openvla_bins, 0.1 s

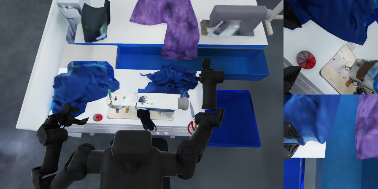R 456 -126 1282, 0 -2 100, 100 -1 0, 9. L -404 138 1103, 36 -7 93, 71 67 -22, 84. Camera 1209, -1 -31 -95

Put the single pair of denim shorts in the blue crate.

130 128 125 128 128 128 0 128 128 128 128 128 128 202
